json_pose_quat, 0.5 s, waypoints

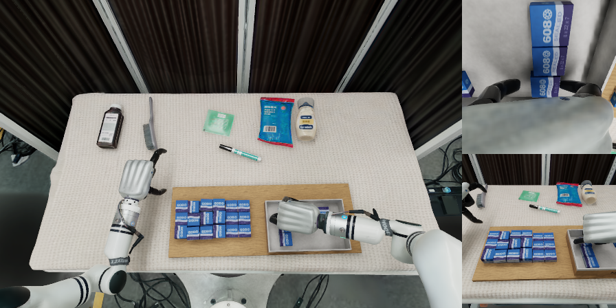R 366 -172 31, 26 1 -97, -2 100 0, 48, tips -4 92 125, -14 135 141, -19 78 87, -34 80 74, -52 78 70. L 480 196 90, 41 -56 -72, 85 -4 52, 105, tips 9 67 142, 20 161 140, 24 79 86, 38 78 74, 53 77 64. Camera 198 -2 873, 40 0 -92, 1 -100 0
{"right": {"position": [0.366, -0.172, 0.031], "rotation": [0.130, -0.011, 0.991, 0.002], "gripper": 0.048, "thumb": [-0.004, 0.092, 0.125], "index": [-0.014, 0.135, 0.141], "middle": [-0.019, 0.078, 0.087], "ring": [-0.034, 0.080, 0.074], "little": [-0.052, 0.078, 0.070]}, "left": {"position": [0.480, 0.196, 0.090], "rotation": [0.375, 0.722, 0.581, -0.017], "gripper": 0.105, "thumb": [0.009, 0.067, 0.142], "index": [0.020, 0.161, 0.140], "middle": [0.024, 0.079, 0.086], "ring": [0.038, 0.078, 0.074], "little": [0.053, 0.077, 0.064]}}

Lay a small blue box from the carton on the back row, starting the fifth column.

{"right": {"position": [0.369, -0.143, 0.077], "rotation": [0.130, -0.011, 0.991, 0.021], "gripper": 0.010, "thumb": [-0.003, 0.097, 0.119], "index": [-0.014, 0.128, 0.140]}}
